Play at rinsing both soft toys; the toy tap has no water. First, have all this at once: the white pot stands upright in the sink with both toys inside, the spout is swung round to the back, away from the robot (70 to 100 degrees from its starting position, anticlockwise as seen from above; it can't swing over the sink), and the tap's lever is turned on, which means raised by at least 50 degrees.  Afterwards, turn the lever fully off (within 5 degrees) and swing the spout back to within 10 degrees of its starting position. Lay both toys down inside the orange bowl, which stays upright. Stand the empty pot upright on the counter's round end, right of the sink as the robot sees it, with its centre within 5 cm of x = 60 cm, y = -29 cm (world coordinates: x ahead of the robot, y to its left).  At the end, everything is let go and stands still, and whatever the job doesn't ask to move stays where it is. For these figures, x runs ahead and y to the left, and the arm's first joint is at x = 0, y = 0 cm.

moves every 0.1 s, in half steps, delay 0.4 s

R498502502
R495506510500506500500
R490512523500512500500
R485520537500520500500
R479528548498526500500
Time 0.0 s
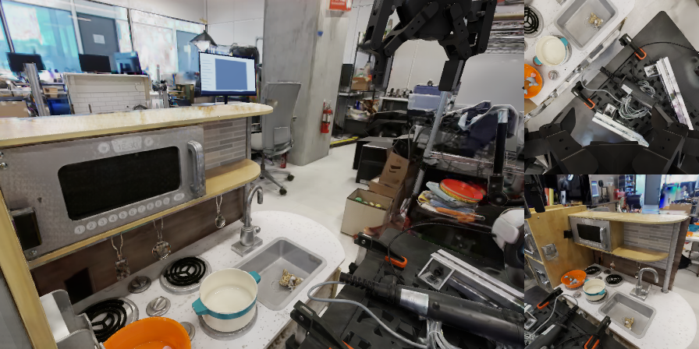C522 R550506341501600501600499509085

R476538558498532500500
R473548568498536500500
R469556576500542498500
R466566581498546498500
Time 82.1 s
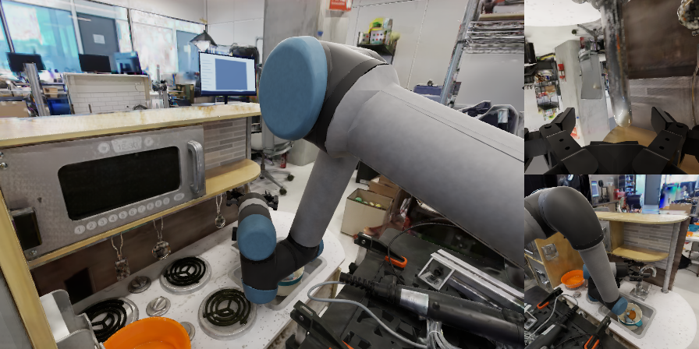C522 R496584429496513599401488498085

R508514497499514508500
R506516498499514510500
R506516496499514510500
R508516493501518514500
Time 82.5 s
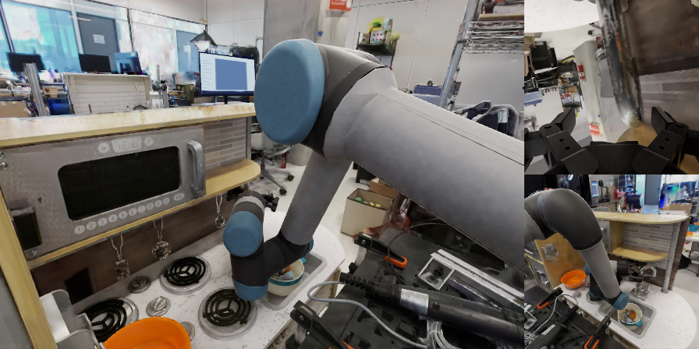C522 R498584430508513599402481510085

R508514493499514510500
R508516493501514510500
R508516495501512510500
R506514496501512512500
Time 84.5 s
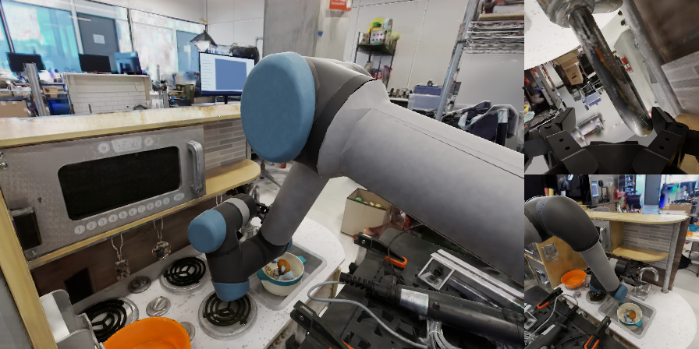C522 R503588428538516591421453541085

R500504498
R500504498
R500504498
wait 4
R493504492494494494500
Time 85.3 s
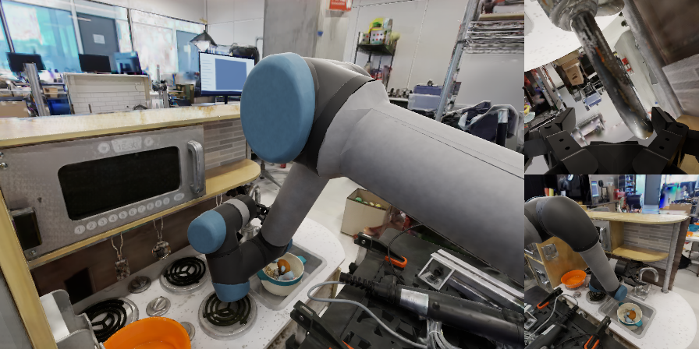C522 R503589428538516591421454541085

R485506483489490491500
R476506478485486489500
R479500483489490493500
R481498483489488491500
R481498481489486491500
R478500475485484489500
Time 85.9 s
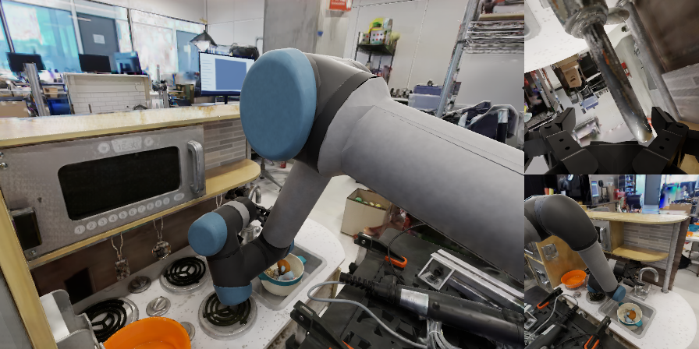C522 R501591425534520592417460539085

R481498479487488491500
R487498479483484487500
R490500479481478481500
R493500482476472478500
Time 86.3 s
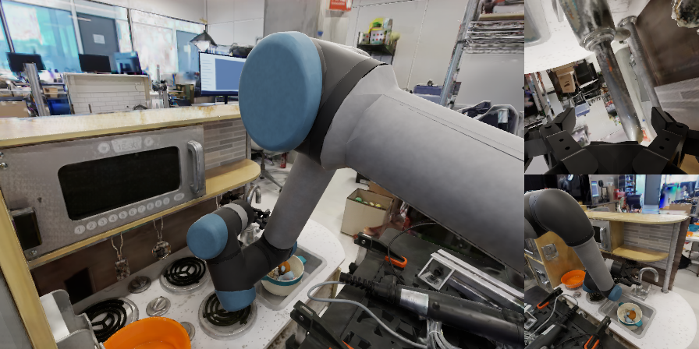C522 R498592422529524593413467536085

R495498488476474476500
R500494494476474476500
R502494494476474476500
R502496496476474476500
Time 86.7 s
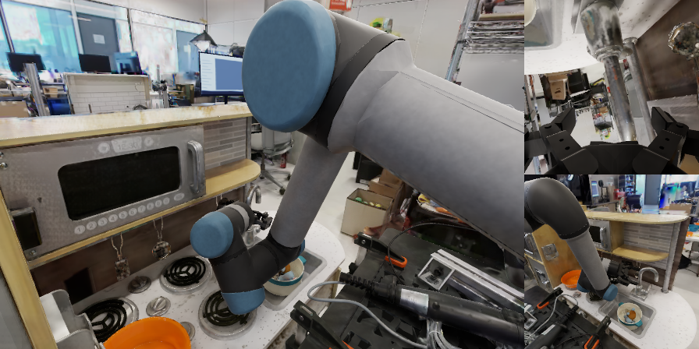C522 R496595417520534592405482527085

R504496496476474476500
R506496496476474476500
R506496496476474476500
R506496496478474475500
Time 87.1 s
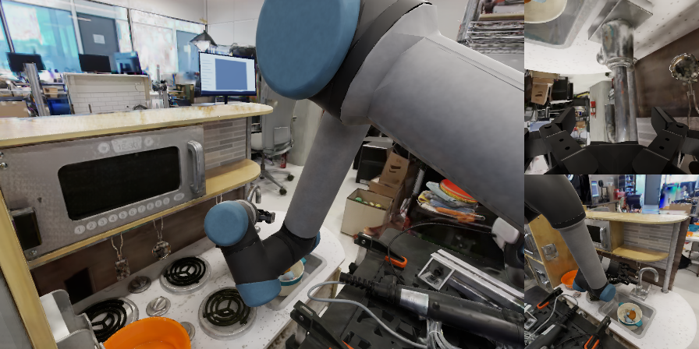C522 R496596415511546588401500512085

R506496496478474475500
R508496495478474475500
R506496498476474476500
R506496498476474476500
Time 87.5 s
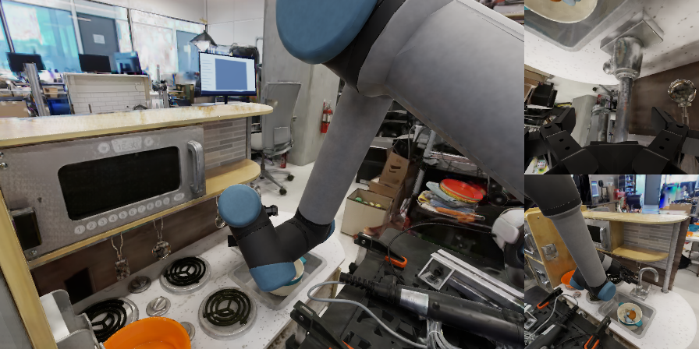C522 R497597414506557582401514497085

R506498498476474476500
R508498497476474476500
R510498497476474476500
R510498497476474476500
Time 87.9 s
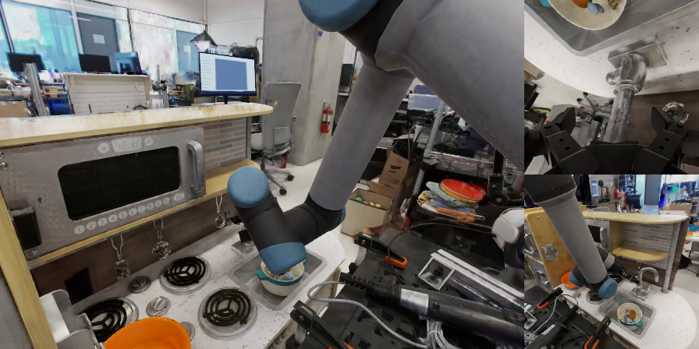C522 R498598413503569572408529475085

R512498495476474478500
R516504495479476483500
R520506493481478491500
R522510492482480495500
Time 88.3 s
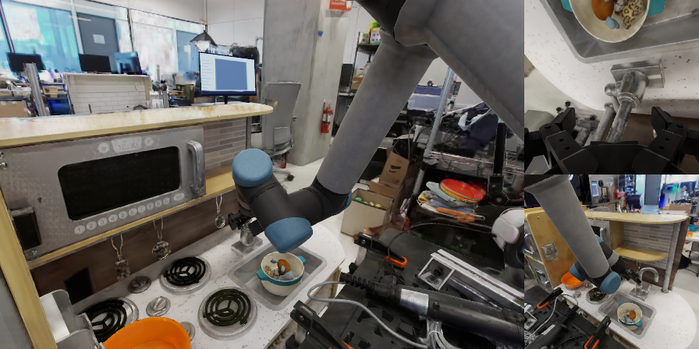C522 R499599411503578562417537458085

R522510492482480495500
R524512494482482495500
R524512492484482495500
R520508495488486497500
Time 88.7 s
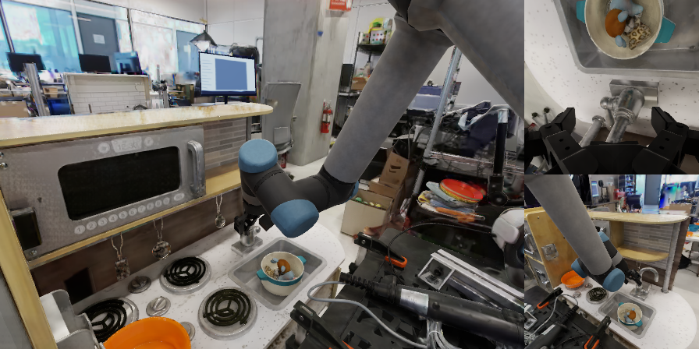C522 R503602409502587550429537440085

R520508495488486497500
R522510496486486497500
R524512496484484497500
R520510497486486497500
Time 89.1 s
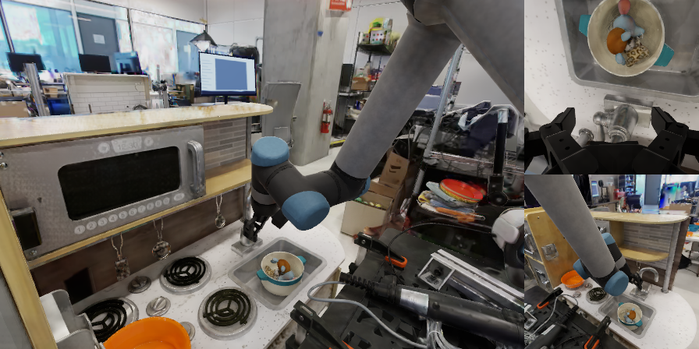C522 R506606408500591541437532429085

R520510497486486497500
R520508497486484497500
R520508499486484497500
R516504501488486497500
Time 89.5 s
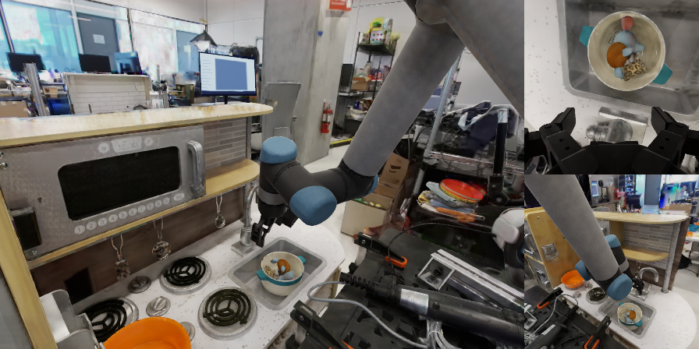C522 R510609406499595531445525420085

R514504501490488497500
R512504501490488499500
R512502501492488499500
R512502503492490499500
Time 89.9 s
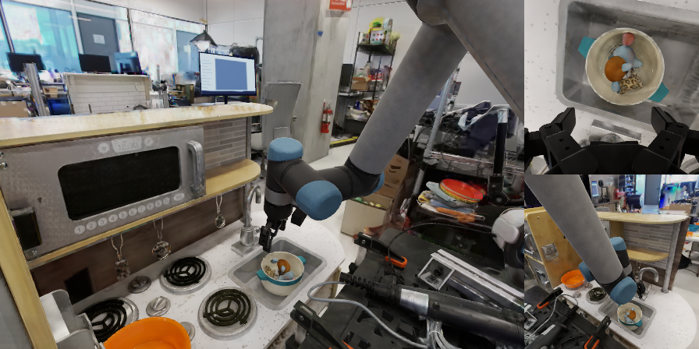C522 R514612405499597523452519414085

R510502503492492499500
R508502503492492499500
R506500504494494500500
R506500504496494500500
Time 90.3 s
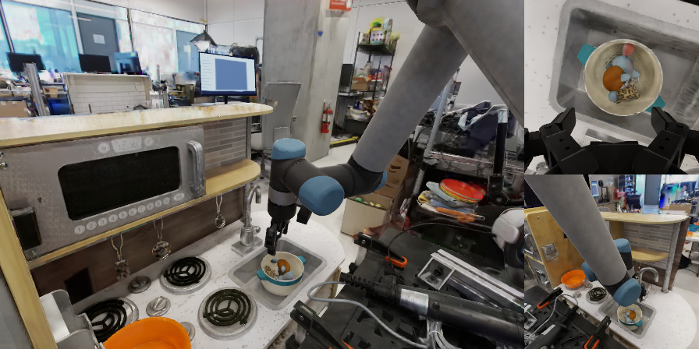C522 R516614403499599515460514409085

R506502504496496500500
R506502502496494498500
R506502502496494498500
R506502502496494498500
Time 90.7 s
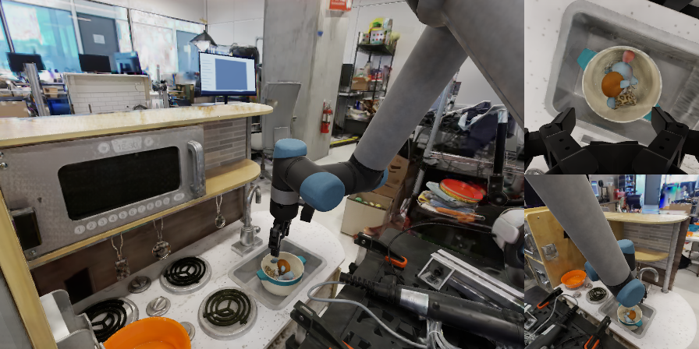C522 R518615403499599511464510407085

R506502504
R504502504498498500500
R504502504498498500500
R504502502496496500500
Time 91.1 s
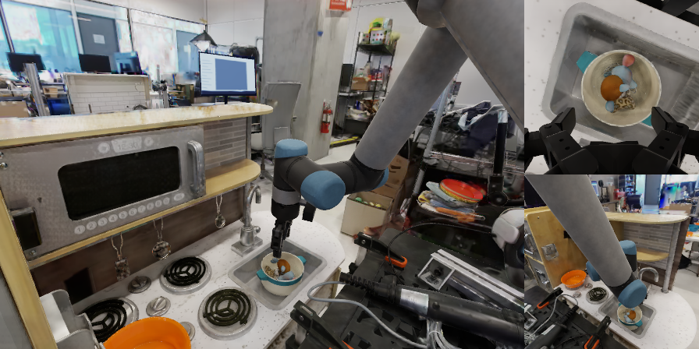C522 R519616403500600508467508406085

R506502502
R504502502496496498500
R504502502
R504502502496496498500
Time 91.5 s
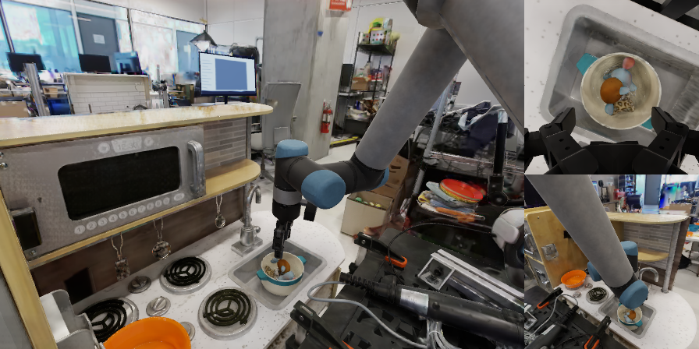C522 R519617403500600506469506405085

R506502502
R506502502496496500500
R504502502
hold
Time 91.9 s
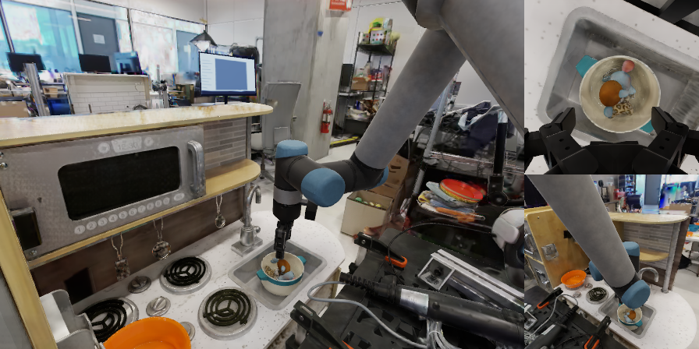C522 R520617402501600504470504405085

hold
R500498504
hold
hold
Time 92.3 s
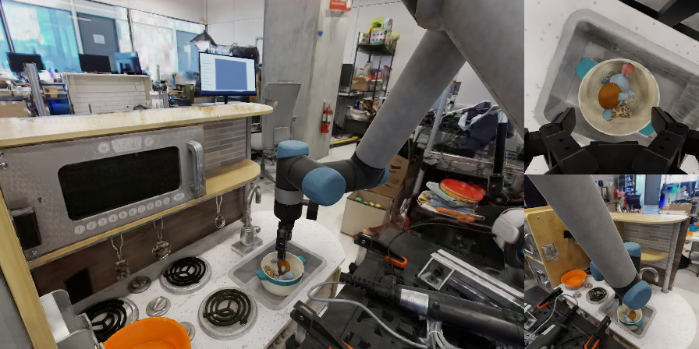C522 R521618402501600502472502404085

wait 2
R500512502500498500473
R500522502498498500473
R502530502498500500474
R500520500498500500488
R500518500
R500518500
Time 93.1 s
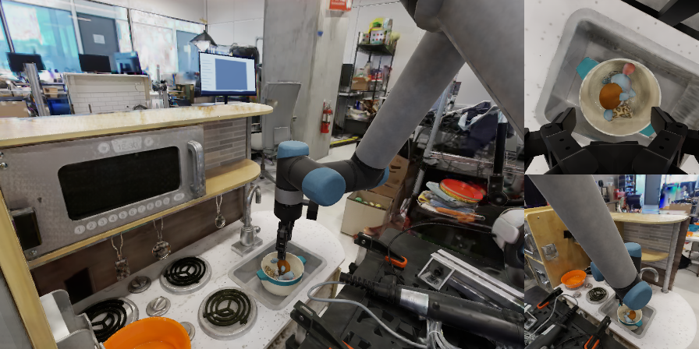C522 R521619403501600502473502404069

R500522500
R500522500
R500520500
R500518500
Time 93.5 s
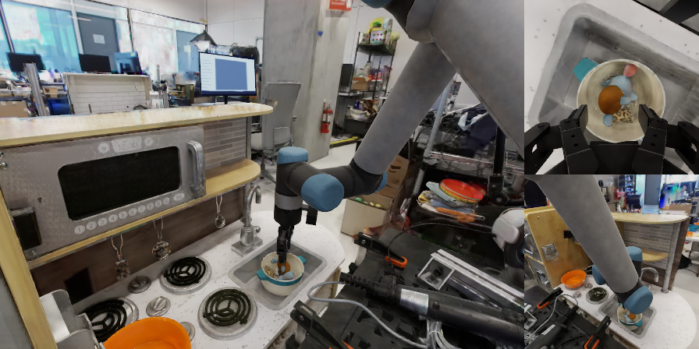C522 R521623403501600501473501404057

R500514500
R498514502
R500512500
R500510500
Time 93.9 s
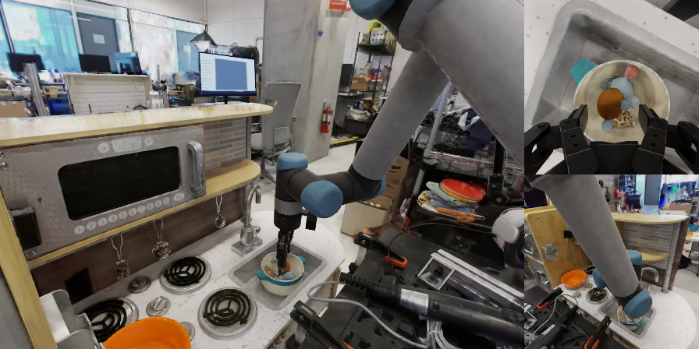C522 R521627403501600501473501404057

R500508500
R500508500
R500510500
R500508500
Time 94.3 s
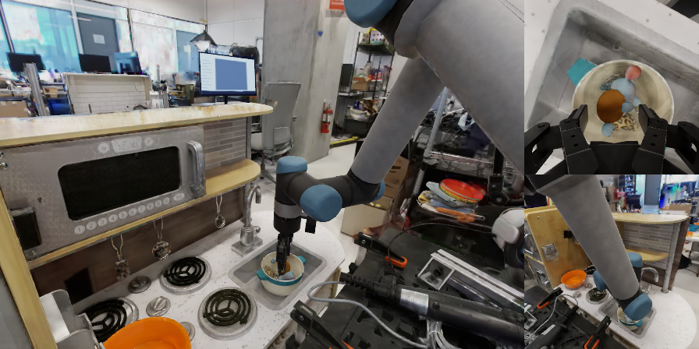C522 R521628403501600501473501404057

R500508500
R500508500
R500508500
R500508500
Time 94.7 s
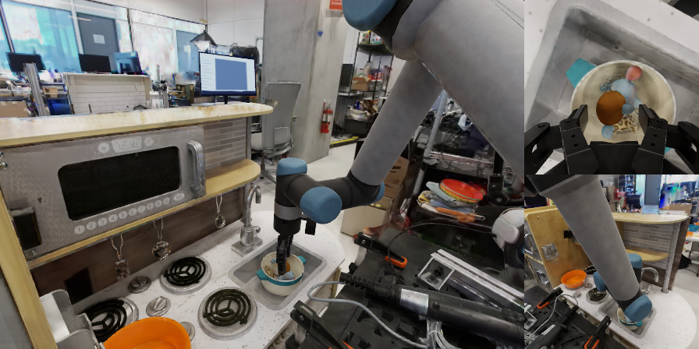C522 R521630403501600501473501404057

R500506500
R500506500
R498506500
R498506500
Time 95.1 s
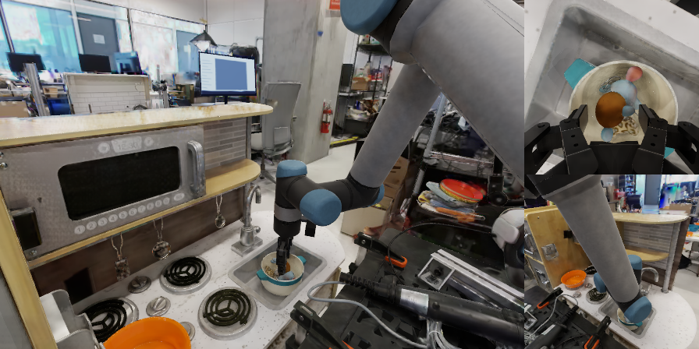C522 R521631403501600501473501404057

R500508500
R500506500
R500506500
R498504500
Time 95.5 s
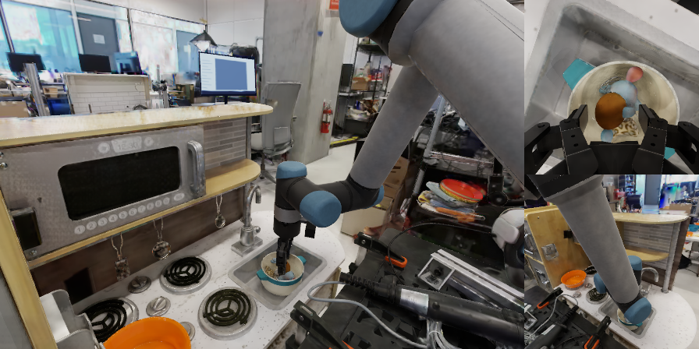C522 R521632403501600501473501404057

hold
hold
hold
hold
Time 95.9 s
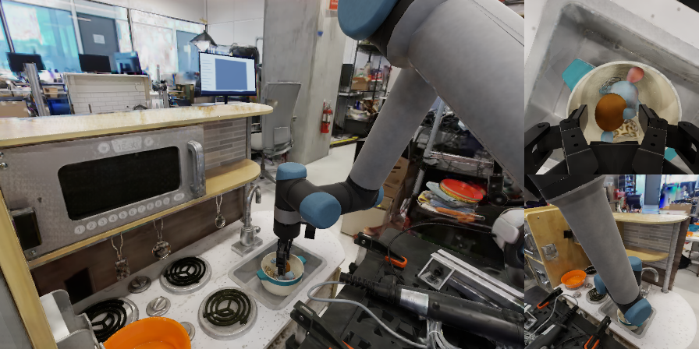C522 R521633403501600501473501404057

R500500500500500500460
R500500500500502500460
R500500500500502500460
R500500500500500500460
R500500500500500500463
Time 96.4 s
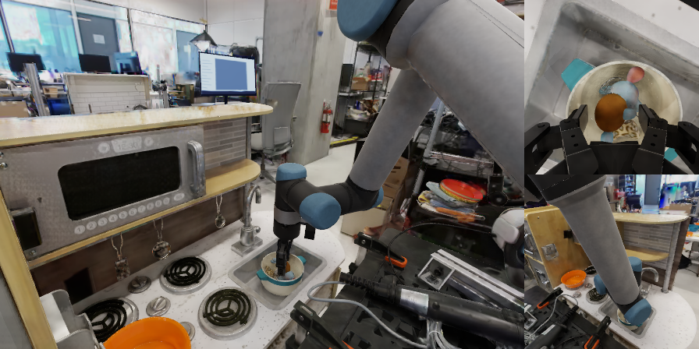C522 R521633403501600501473501404056

R500500500500500500463
R500500500500500500463
hold
hold
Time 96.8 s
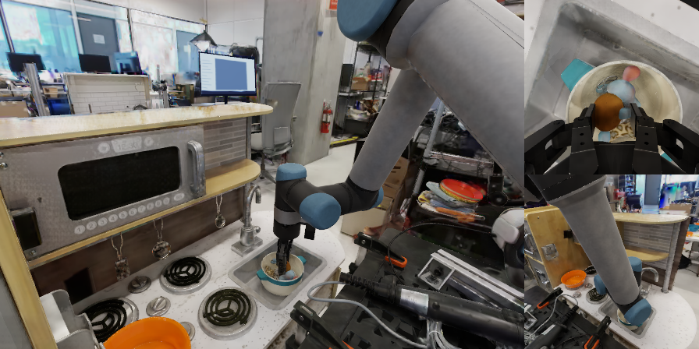C522 R521633403501600501473501404037

hold
hold
R500488500
R500476500
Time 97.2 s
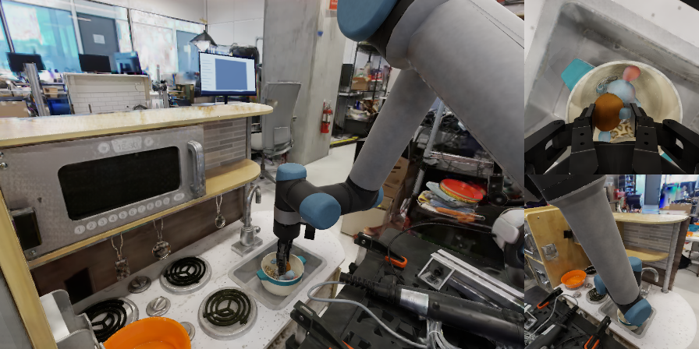C522 R521633403501600501473501404037

R500466500
R500464500
R500462498
R502462498
R502462498
R502462498
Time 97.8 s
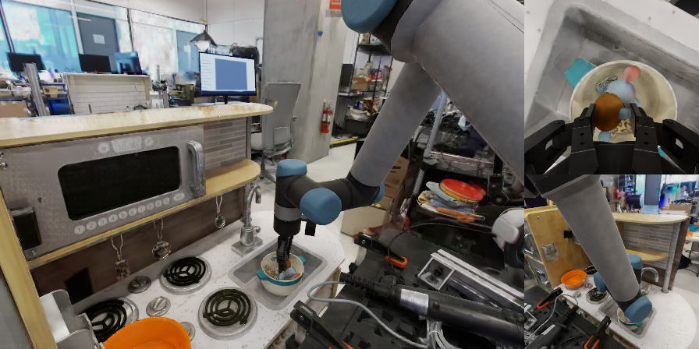C522 R521629403501600501473501404036

R502468498
R506470494505500508490
R509472491511500513490
R513468489515500517490
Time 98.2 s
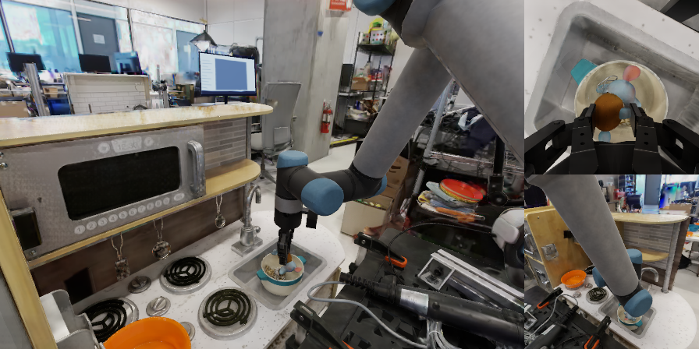C522 R521623403501600501473501404036

R515468489517500517490
R517468487517500519490
R515472489515500517490
R510482495509500509490
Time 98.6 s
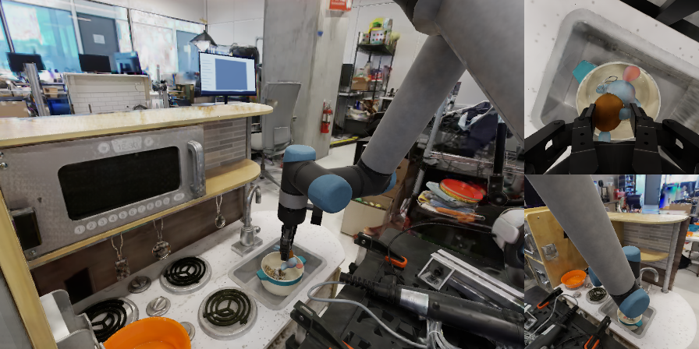C522 R523619401495600506473504404036

R504490500
R502494502
R500494502
R500494502
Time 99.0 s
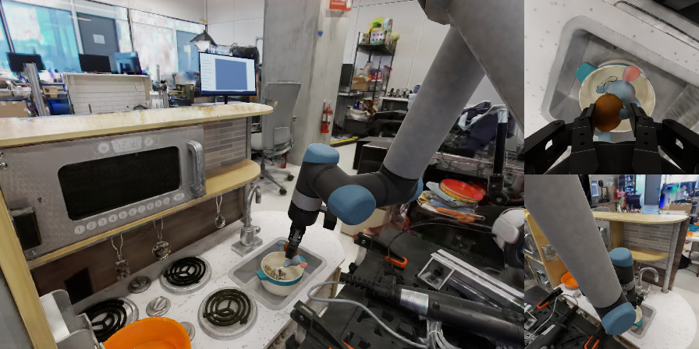C522 R525615399485598514472510405036

hold
hold
hold
hold
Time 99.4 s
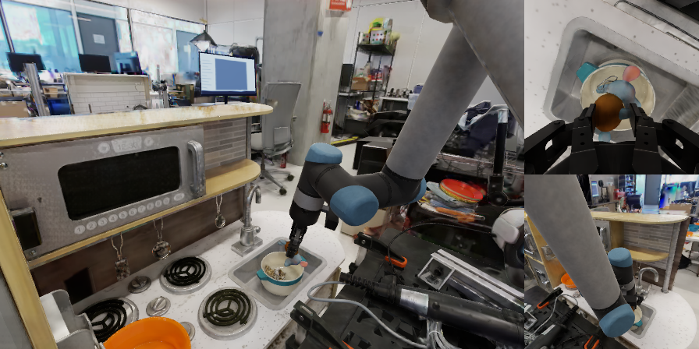C522 R525614399485598514472510405036

hold
R492500497
R469496486498504500490
R434490471494506502490
R398484453492510505490
R371480437490512505490
R350474416490516505490
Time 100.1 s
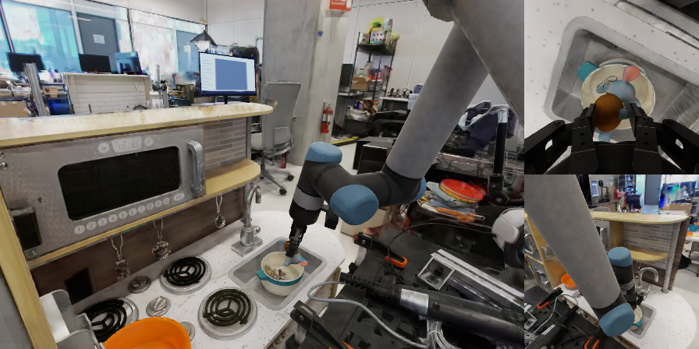C522 R524614398485598514471510405036

R336468395488516505490
R331464373488518503490
R334460355486518503490
R341458343488518501490
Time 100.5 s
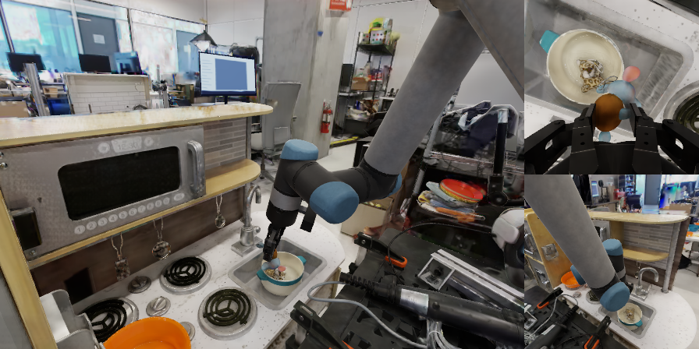C522 R506611390484598510466504406036

R356456336488516501490
R374458336490516499490
R397460345490514499490
R418466365492512499490
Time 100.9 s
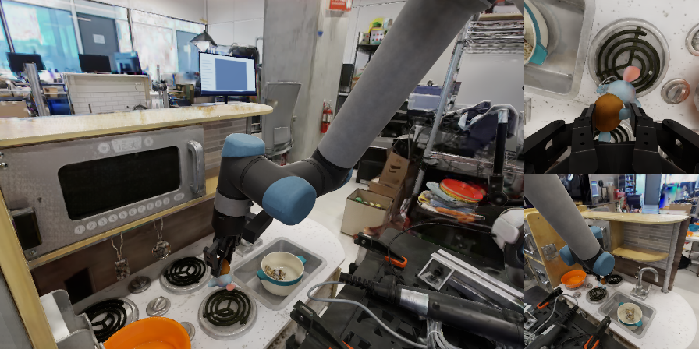C522 R477605366483598504455496411036

R441472396494510498490
R463482432496506500490
R482490469
R493496492
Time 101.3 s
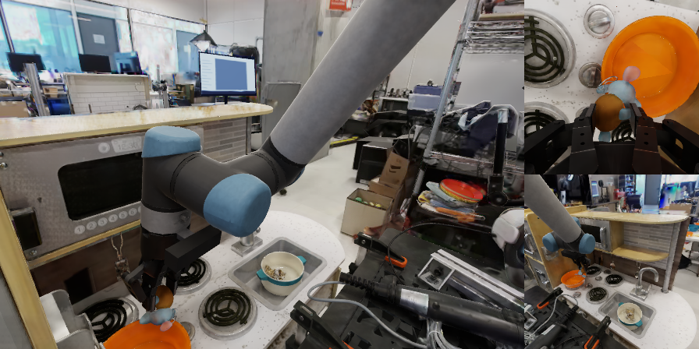C522 R454598335485599499447491416036

R496498500
hold
hold
hold
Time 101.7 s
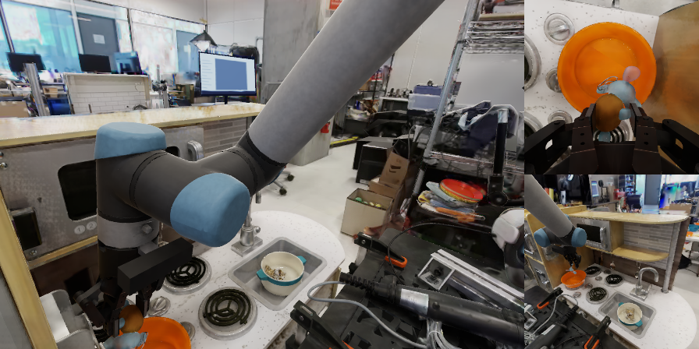C522 R450596326485599497444489418036

hold
R498512500
R498524500502500498490
R498534500
R500526500
R500526500
R500526498
R500532498
R500530498
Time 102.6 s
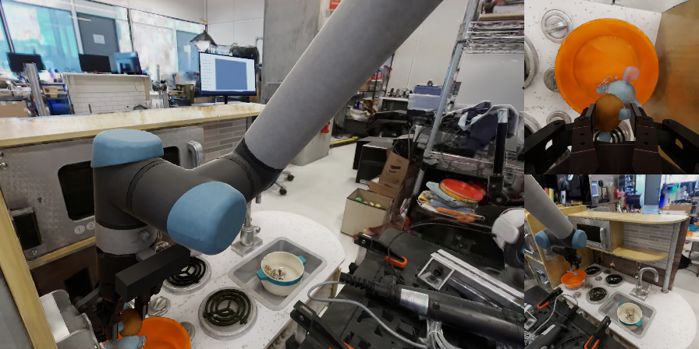C522 R449599327485599498444490418036

R500528500
R500526500500502498490
R502524500
R502522498
